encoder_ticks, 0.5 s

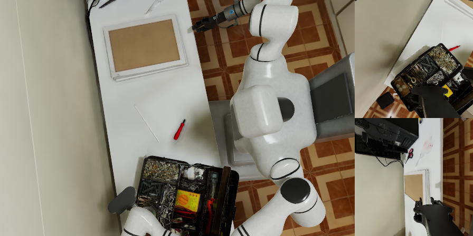R joints -32 79 -147 -46 -144 66 289, 125 -454 90, 85 8 -53, -52 -5 -85, 36. L joints -63 -75 135 58 91 84 -153, 382 256 186, -6 0 -100, -82 -57 5, 3. Camera 277 112 1301, -2 -15 -99, -99 12 0
1683,2947,371,1526,415,2795,5341,36,1329,1193,3587,2709,3087,3005,312,3

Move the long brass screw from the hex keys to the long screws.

1683,2947,371,1526,415,2795,5341,37,1312,1174,3585,2667,3102,2986,93,0
